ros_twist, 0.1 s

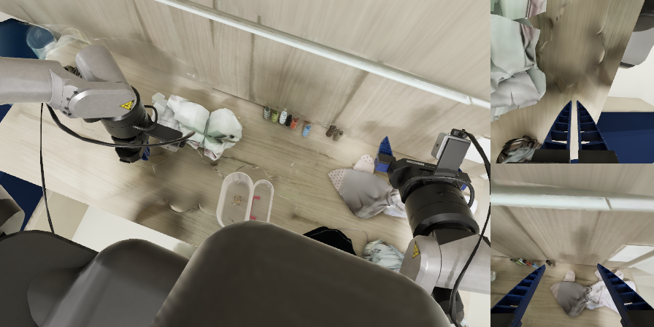R 432 -222 256, 80 11 -59, 14 -99 -1, 102. L 248 339 105, -19 -5 -98, -96 -21 20, 9. Camera 120 20 906, 24 9 -97, 36 -93 0

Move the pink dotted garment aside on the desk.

right_twist: {linear: {x: 0.000, y: 0.000, z: 0.000}, angular: {x: 0.00, y: 0.00, z: 0.00}}
right_gripper: {position: 0.102}
left_twist: {linear: {x: -0.031, y: 0.227, z: 0.043}, angular: {x: -0.05, y: -0.11, z: 0.07}}
left_gripper: {position: 0.009}
